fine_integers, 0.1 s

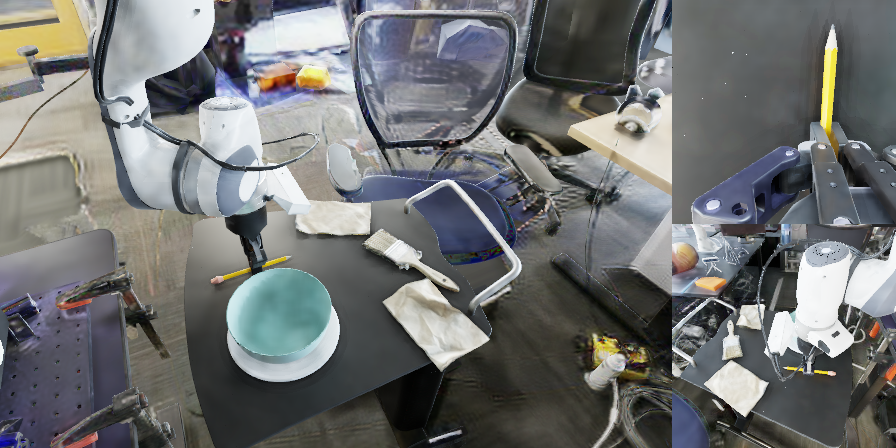R 417 158 13, -1 -2 -100, 1 -100 2, 6. Camera 338 -420 654, 29 67 -68, 92 -40 0
41748,15844,1295,31238,95,-105,616

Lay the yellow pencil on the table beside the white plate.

41840,15941,1408,31324,258,-78,0
